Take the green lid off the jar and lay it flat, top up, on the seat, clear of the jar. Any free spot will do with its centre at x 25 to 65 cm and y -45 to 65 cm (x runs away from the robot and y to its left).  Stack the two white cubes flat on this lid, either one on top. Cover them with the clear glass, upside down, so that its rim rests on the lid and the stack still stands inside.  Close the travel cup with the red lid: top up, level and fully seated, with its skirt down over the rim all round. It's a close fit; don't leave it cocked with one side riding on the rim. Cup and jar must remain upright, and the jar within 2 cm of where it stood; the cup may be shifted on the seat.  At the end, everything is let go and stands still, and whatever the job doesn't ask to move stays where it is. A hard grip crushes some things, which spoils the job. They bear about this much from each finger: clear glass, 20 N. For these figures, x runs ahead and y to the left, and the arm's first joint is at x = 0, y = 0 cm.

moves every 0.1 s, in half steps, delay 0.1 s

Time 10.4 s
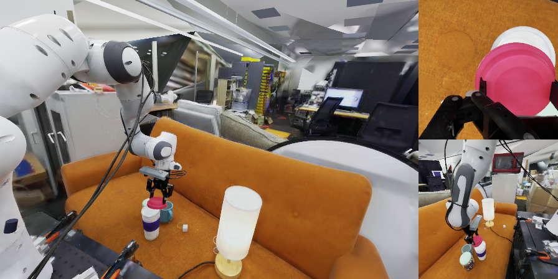C520 R446654427488594469407500537071e427498379

R483488509
R491490506
R496492501
R501496496
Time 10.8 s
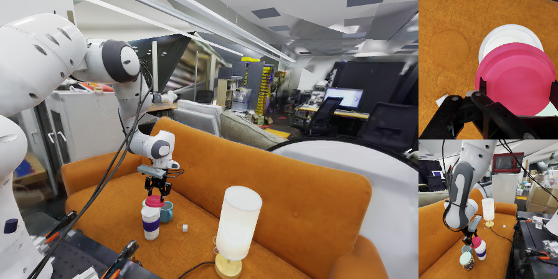C520 R444653429488595470408500538071e426498379

R503498493
R503500491
R503500491
R503500493
R503498495
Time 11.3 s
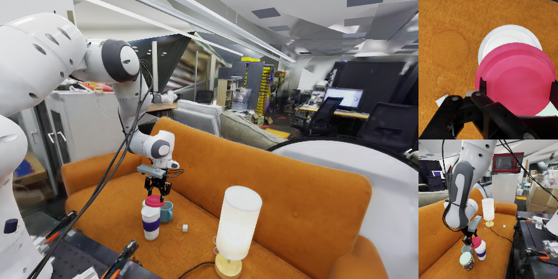C520 R444653429488595470408500538071e426497379

hold
hold
hold
hold
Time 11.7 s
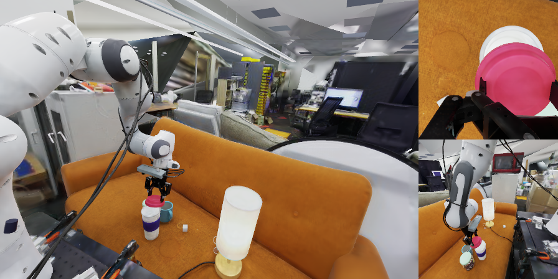C520 R444653428487595470408500539071e426497379

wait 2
R497508494
R494516489
R492524485
R491530483
R493528493
R494524501
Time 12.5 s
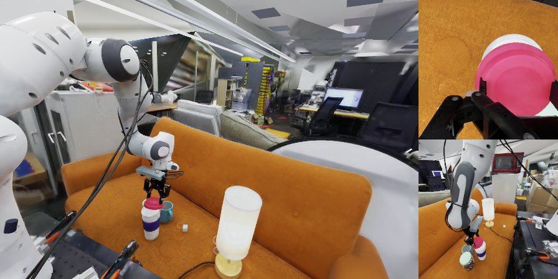C520 R443654425487594468408500539071e426497379

R494520503
R492518503
R492516499
R489516494
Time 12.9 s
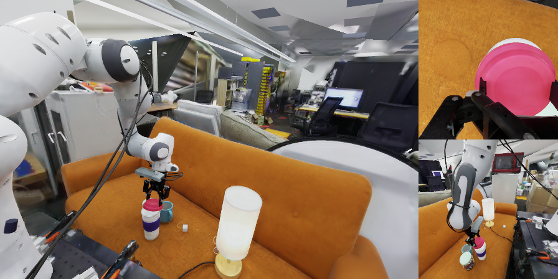C520 R443655424487594468408501539071e426497379

R487514492
R484510488
R486508488
R488508488
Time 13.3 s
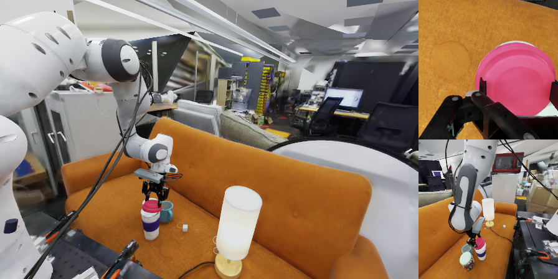C520 R442656422487594469408500539071e426497379

R488508490
R491508493
R491510495
R493510497
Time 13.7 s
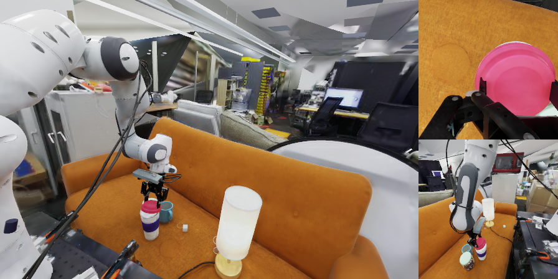C520 R441656421487594469408500539071e426496379

R494510499
R494510499
R494510499
R494508499
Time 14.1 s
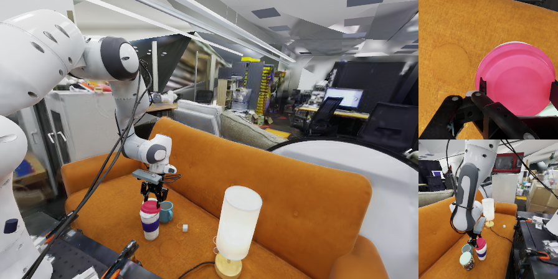C520 R441656421488594470408500539071e426496379

R496506499
R498506500
R501504506
R503502508
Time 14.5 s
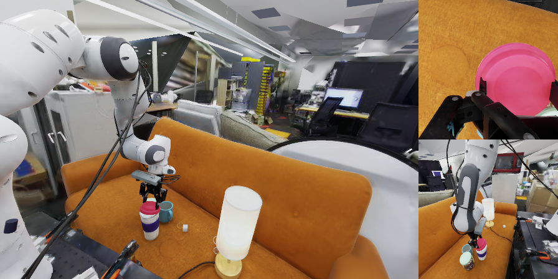C520 R440657420487594470408500538071e425496379

R503502508
R503502506
R503502506
R503502506
R503502506
R503500504
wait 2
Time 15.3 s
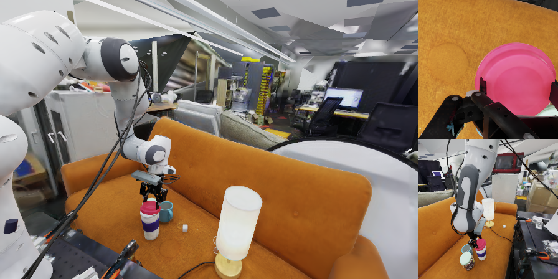C520 R440657421488595470407500538070e425497379

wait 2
R499500496504500499490
R499502492508500497490
R496504488513500494490
R493504481515500494490
R491502479517500493490
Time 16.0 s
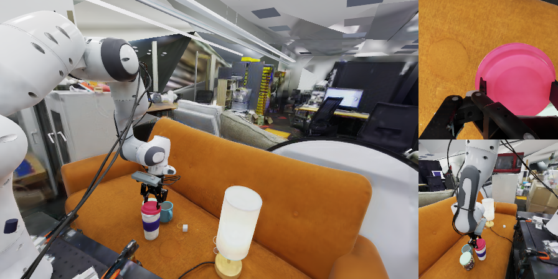C520 R441659422490596475408500538070e425496379

R489498480517500493490
R486496478517500493490
R486496478519500493490
R488496478519500493490
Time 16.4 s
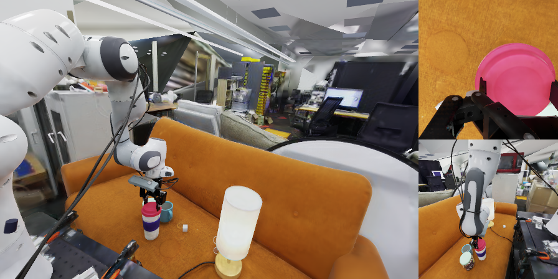C520 R441660422493598483408500538071e425496379

R489496480517500493490
R491496483515500496490
R492498489514500496490
R497500494508500499490
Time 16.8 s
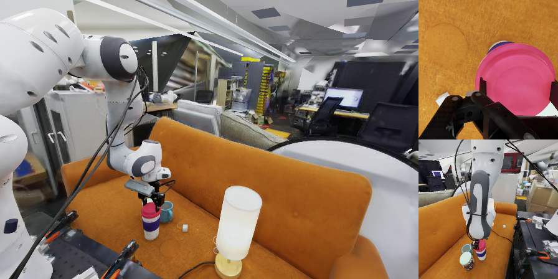C520 R441661421497600492408501539071e425496379

R498502500
hold
hold
hold
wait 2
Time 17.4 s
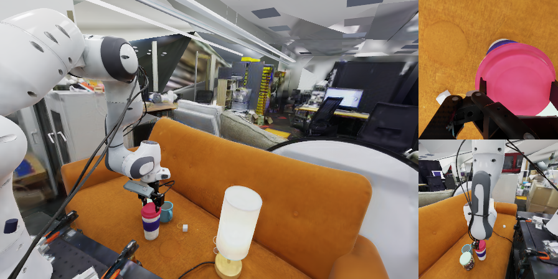C520 R441661421498600494408500539070e425496379

hold
hold
hold
hold
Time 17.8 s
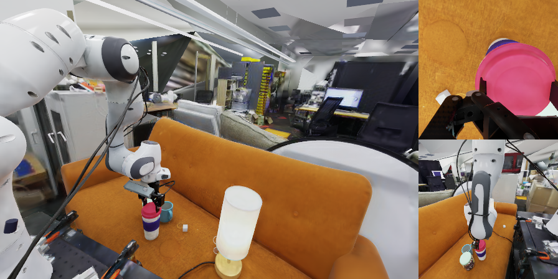C520 R441661421497600495408500539070e426496379

hold
hold
hold
hold
R498502500500500500517
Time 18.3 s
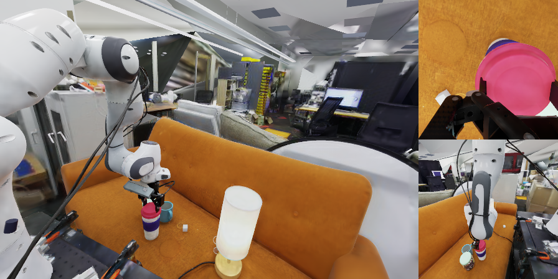C520 R441661421498600495408500539070e426496379

R500502500500500500517
R500502498500500500517
R500500500500500500512
R505496503
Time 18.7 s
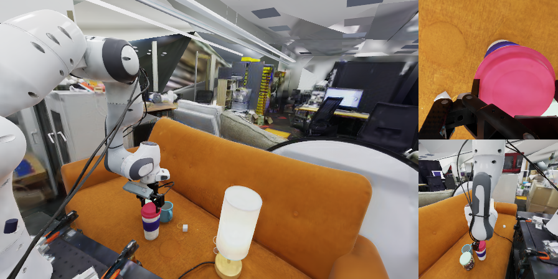C520 R440662420497600495408500538088e426496379

R505492505
R505492505
R505492503
R504492501
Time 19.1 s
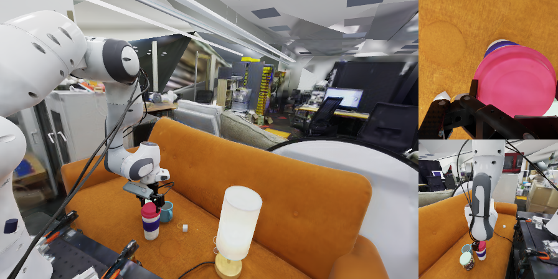C520 R440662421497600495408499538087e426496379

R504492499
R502494498
R502494498
R499482496
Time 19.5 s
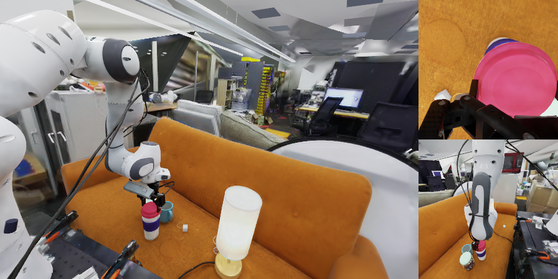C520 R441662422498600496408499539087e426496379

R499472496
R498450498498496500500
R496430499498494500500
R489438510496482501500
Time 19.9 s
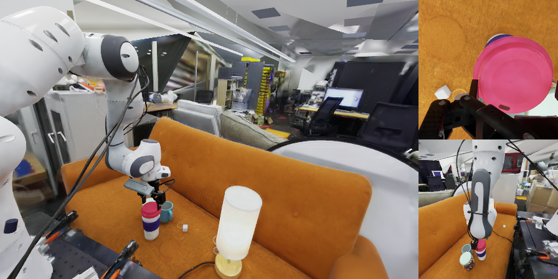C520 R441658423498600497408499538087e426494378

R483454519496470501500
R472484541494450501500
R465510560494436501500
R456532592494418503500
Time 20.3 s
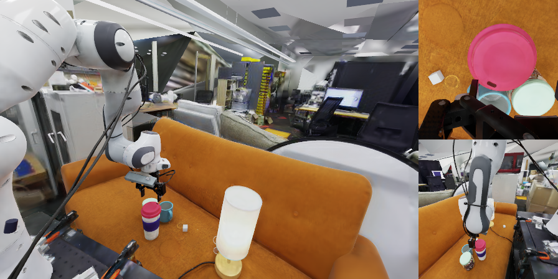C520 R438651429497600495402498519087e424490376

R449550615497406505500
R447562628497402505500
R450570629497402505500
R459570614497414505500
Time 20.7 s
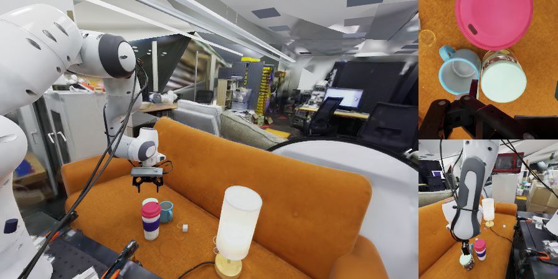C520 R430653445498600493404496472087e423496379

R467568598497428505500
R479578570496448503500
R487588549498462502500
R495588529498478500500
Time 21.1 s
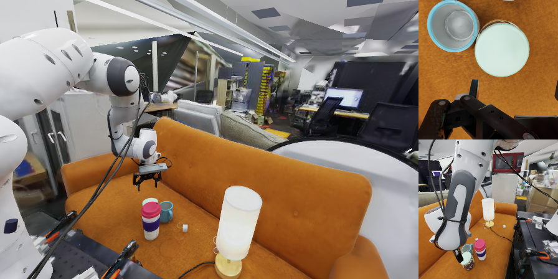C520 R425660456498600491417493444087e423508383

R496584515498488500500
R497562509498492500500
R495542509
R495526509
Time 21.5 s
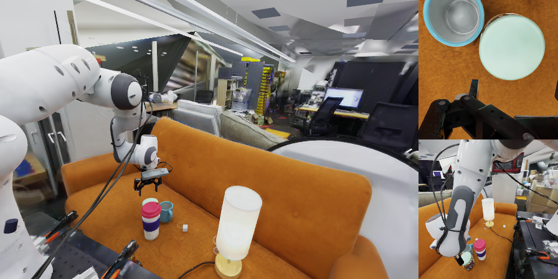C520 R426668457498600491420493441087e424516385

R495518507
R496516503
R496518501
R496518499
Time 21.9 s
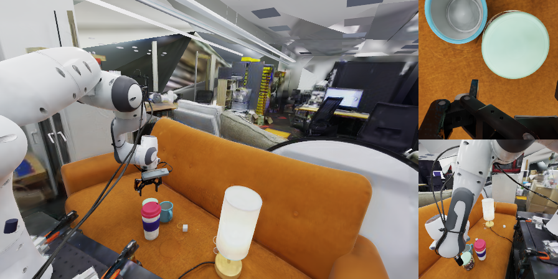C520 R425669458498600490421493440087e424517385

R496514499
R498510500
hold
hold
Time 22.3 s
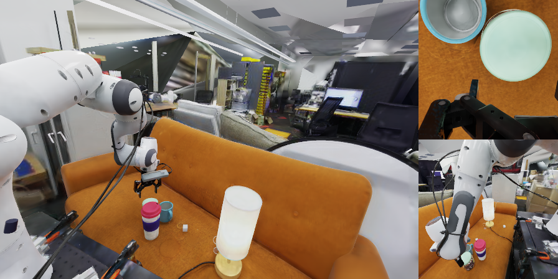C520 R425671458498599490421492439087e424519385

R500496500
R500496498
R500496498
R500496498
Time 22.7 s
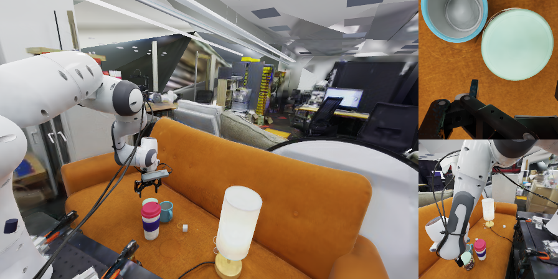C520 R425671458498600490421493439087e424520385

R500496498
R500496498
R500496498
R500496498
R500500498
R499504496
R499514496
R499524496
R499536496
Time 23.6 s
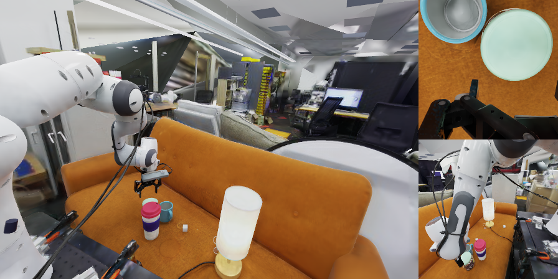C520 R425671458498599490421492439087e424520385

R499544496498500502500
R500548500
R501548504
R501542506
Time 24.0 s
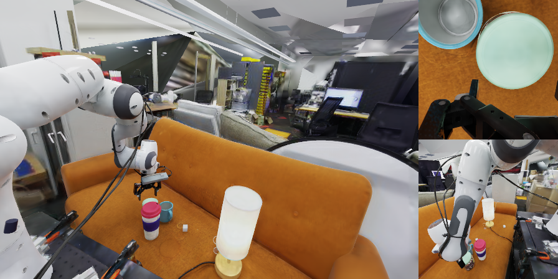C520 R425675456498599488421491440087e424523386

R501536508
R500526510
R500518510
R503514506
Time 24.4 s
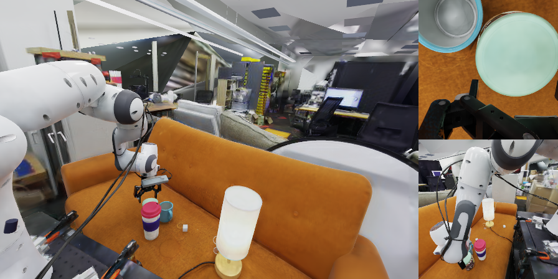C520 R425679456498599488421491440087e424526386

R506510499
R511510492
R514510488
R514510484
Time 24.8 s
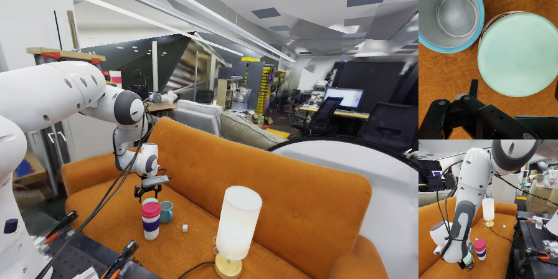C520 R426679456497599488420491440087e425526386

R513508482
R508508487
R505506491
R501504496
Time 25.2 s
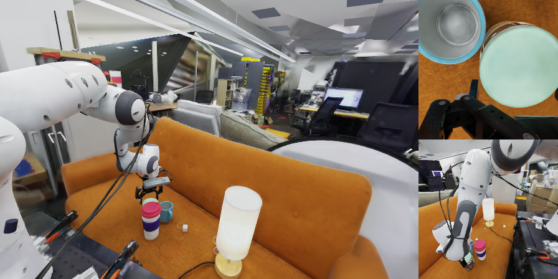C520 R427680454497599487420490441087e426526386

hold
hold
hold
hold
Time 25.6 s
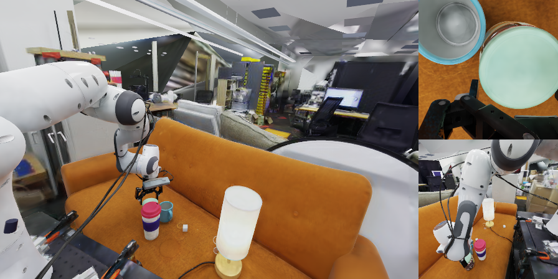C520 R427680454497599489421491440087e426526385

hold
hold
R502496500
hold
